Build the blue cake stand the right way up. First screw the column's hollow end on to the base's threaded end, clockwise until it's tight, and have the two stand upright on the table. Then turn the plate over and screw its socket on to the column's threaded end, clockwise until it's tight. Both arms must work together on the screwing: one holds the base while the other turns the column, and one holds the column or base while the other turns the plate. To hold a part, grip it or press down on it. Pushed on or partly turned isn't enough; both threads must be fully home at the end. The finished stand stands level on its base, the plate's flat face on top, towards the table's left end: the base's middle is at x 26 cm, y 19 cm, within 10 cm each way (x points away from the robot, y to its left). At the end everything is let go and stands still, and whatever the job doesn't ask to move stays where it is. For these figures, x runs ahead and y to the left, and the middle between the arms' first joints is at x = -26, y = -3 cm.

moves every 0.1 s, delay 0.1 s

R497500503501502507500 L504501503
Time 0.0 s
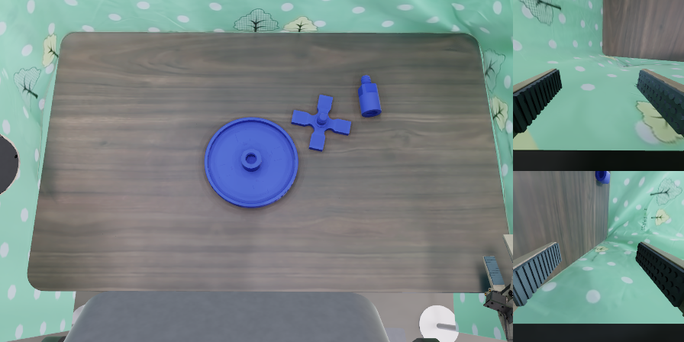C574 R611691273499533594498406533077e664638172 L397617333499581558499558419076e427607284

R494500507501503514500 L508502507
R488500514502506527500 L516504514
R484501519504509538500 L522505519
R481501522504511542500 L524508520499499499500
R480500523504511543500e480535502 L524511519499498498500
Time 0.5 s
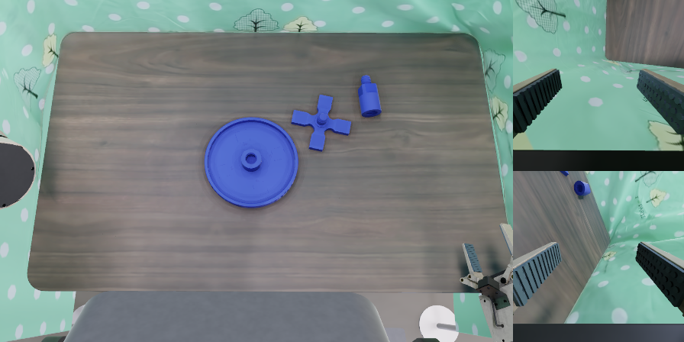C574 R606691280495528596546416527077e661646173 L404619339499581558499558419076e431609282

R480500523505511545500 L520518513497495494500
R481500523505511545500 L517524507495491490500
R481500523504511544495 L515527504494488488500
R481500523504511544495 L513530502493487487500
R480500524505511545495 L513531502492486487494e497515501
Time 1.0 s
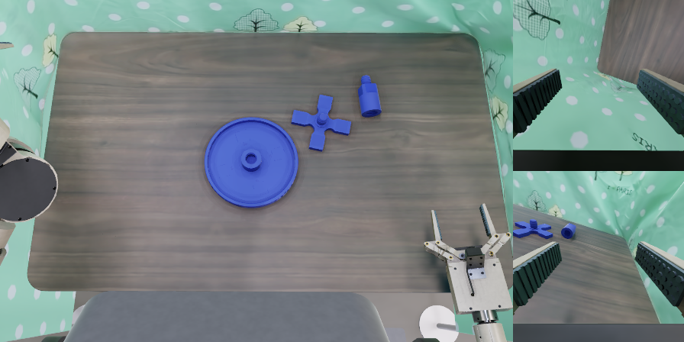C574 R595692292497516599598481506075e649665178 L414630345503585552522550416076e435614280

R480500523505511545500 L513531502492486487494e496515502
R480500523504511545500 L511531502492486488494
R480501523504511545500 L512531501492485488500
R482502523503512544500 L513531501491485489500
R483502523501513542500 L513531502491485489500
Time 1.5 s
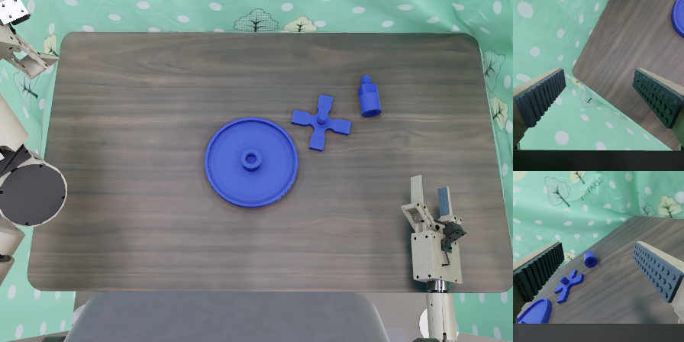C574 R585693304509510599576563487072e628681186 L421646346511591541555528421070e435621279

R486503524498515540500 L513530502491485490500e494514502
R489505524495515540500 L513530501490485490500e492515503
R490505524495515540495 L510531501490485491500
R491505524494516539495 L512531501490485491500
R490506524493516539495 L513531501490484491494
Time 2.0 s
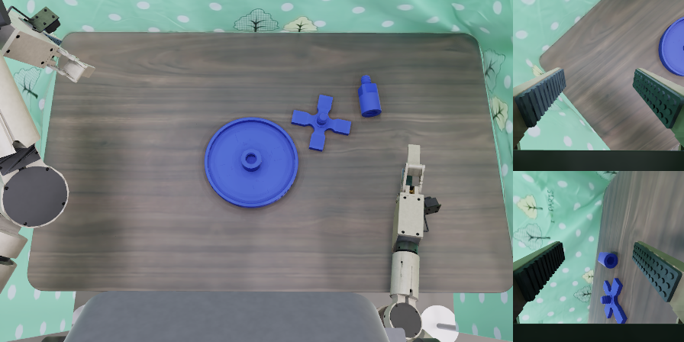C574 R579696317523529593505595469070e601687195 L428663347519594528578503438070e433626280

R489505525494516539500 L512530501489484492494
R489504525494517539500 L512530501489485493495
R489504524494517539500e473496541 L512530502489485493500
R489504524495516539500e485497543 L512530501489485493500
R490503526495515539500 L512530501488484494500
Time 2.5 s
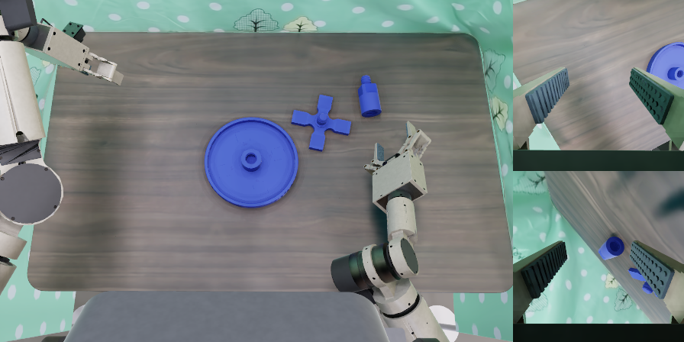C574 R574701329518557580430565469067e579686212 L435679348526595516592481466064e430628280

R490504525494515538495 L510524501490488496500
R490504524494516538495 L507517500493491497500
R492502519496513530500e506498529 L504509500496495498500
R494501514497509521500e515502522 L501503500
R499501507499504509500
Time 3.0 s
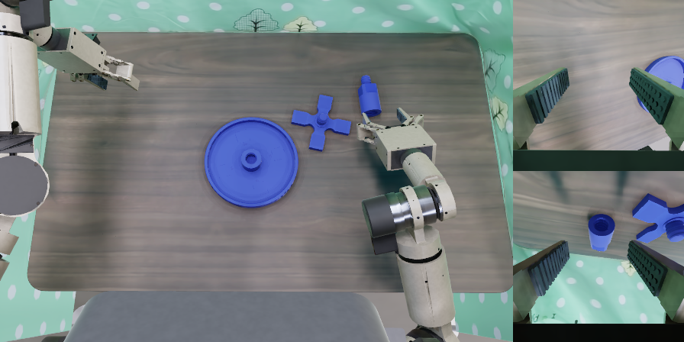C574 R568703341496569572401505489063e575683229 L439688348530595507595472485064e426629282

R501499502
hold
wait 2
R500504503
R499507506
R499515511e519505509
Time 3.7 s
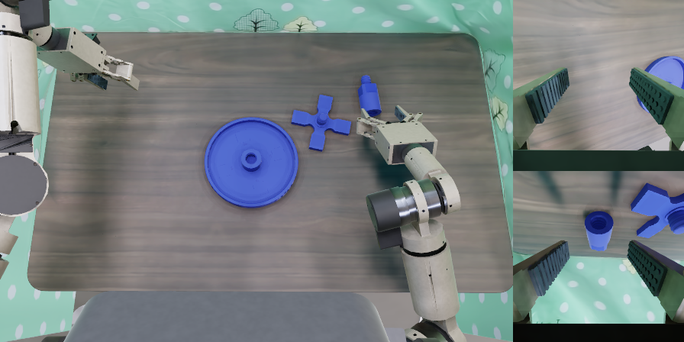C574 R568704343494569572400501491063e577683231 L439688348530595507595472485064e426628282

R499521516499500501500e526506512
R501523517
R499522517
R499517512
R500510507e519502508
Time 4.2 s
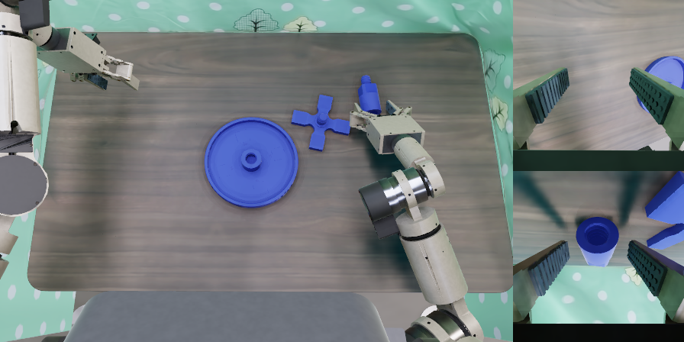C574 R567715351494569572400500491063e584685236 L439688348530595507595472485064e426628282

R500505503500500500460e517502506
R502501501500500500460
R500500500500500500460
R500500500500500500460
R500500500500500500460
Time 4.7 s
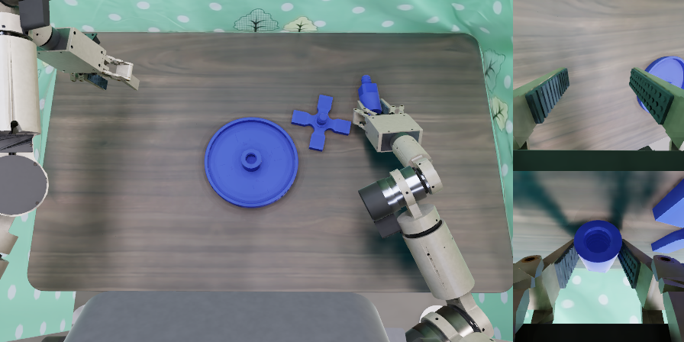C574 R567717352493569572400499492042e589685237 L439688348530595507595472485064e426628282

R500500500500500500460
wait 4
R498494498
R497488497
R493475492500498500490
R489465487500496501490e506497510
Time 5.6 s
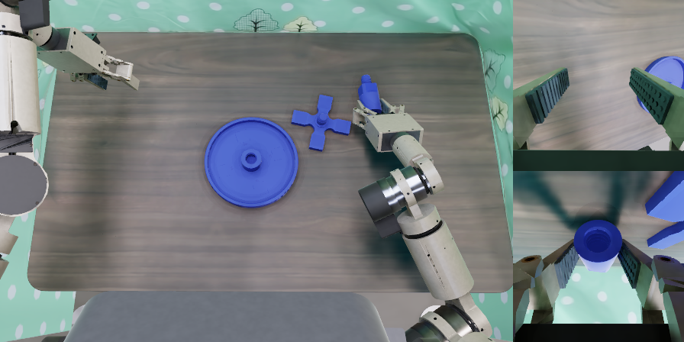C574 R566713350493570571400499491042e588684239 L439688348530595507595472485064e426628282

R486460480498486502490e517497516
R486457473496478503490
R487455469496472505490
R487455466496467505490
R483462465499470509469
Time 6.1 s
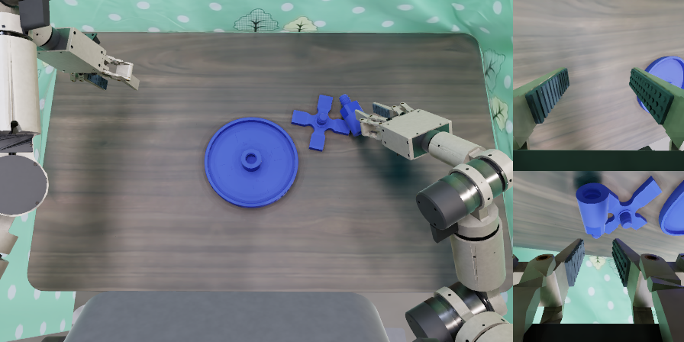C574 R558692335463573557412492454022e595682247 L439688348530595507595472485064e426628282

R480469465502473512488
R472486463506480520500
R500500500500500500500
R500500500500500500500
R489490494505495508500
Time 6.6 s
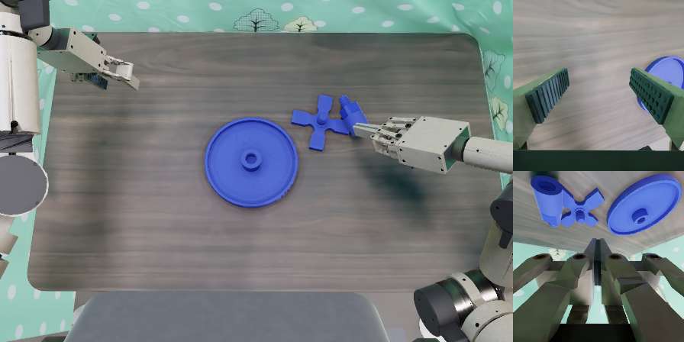C574 R550682323437564543433481429000e599681250 L439688348530595507595472485064e426628282

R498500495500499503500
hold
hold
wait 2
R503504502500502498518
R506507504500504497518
